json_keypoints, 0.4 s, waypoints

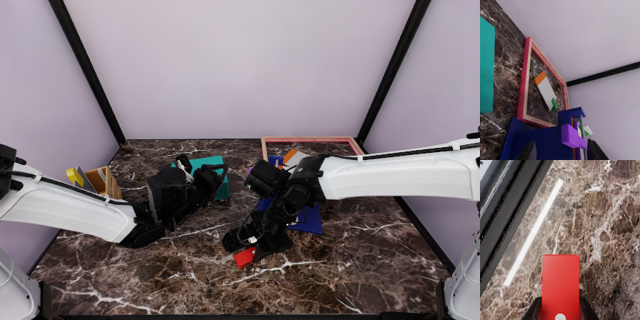R 145 -27 91, -23 43 -87, 90 44 -2, 28. L 326 56 179, 83 -54 -14, -7 -36 93, 42. Camera -89 1 581, 76 1 -65, 0 -100 -1
{"right": {"points": [172.8, -78.7, 195.2, 123.4, -37.1, 91.3, 166.0, -16.0, 90.4]}, "left": {"points": [226.1, 121.1, 196.4, 323.5, 45.4, 208.1, 328.0, 67.5, 150.8]}}

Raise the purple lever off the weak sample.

{"right": {"points": [173.3, -236.7, 287.5, 151.0, -178.5, 184.4, 170.6, -174.5, 184.4]}, "left": {"points": [221.5, 54.3, 151.4, 317.8, -14.4, 188.7, 317.0, -20.8, 126.6]}}
